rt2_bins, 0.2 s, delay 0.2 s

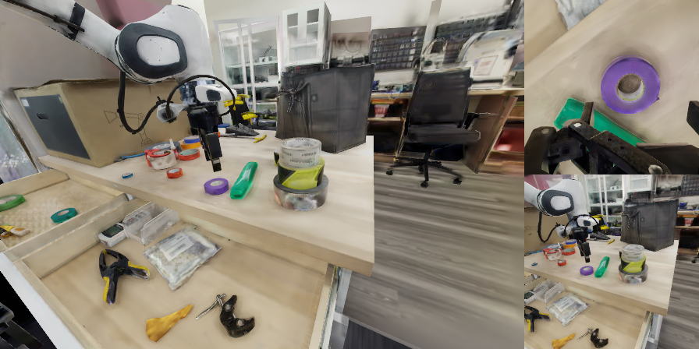R 643 -250 75, 0 0 -100, 62 79 0, 88. Camera 269 -600 281, 79 42 -44, 43 -90 -7

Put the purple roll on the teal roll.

0 128 128 111 128 128 128 1
